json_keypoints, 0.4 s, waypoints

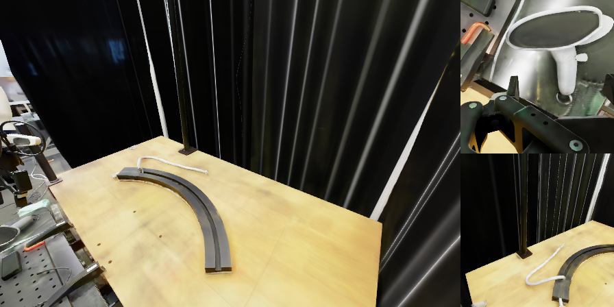R 130 246 106, -26 -24 -94, -52 85 -8, 88. Camera 243 -503 480, 67 57 -49, 64 -77 -3
{"arm": {"points": [161.2, 274.9, 218.1, 158.0, 200.2, 109.9, 102.4, 292.0, 101.8]}}

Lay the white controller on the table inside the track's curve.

{"arm": {"points": [154.5, 287.7, 211.0, 153.2, 212.3, 103.3, 96.0, 302.9, 94.1]}}
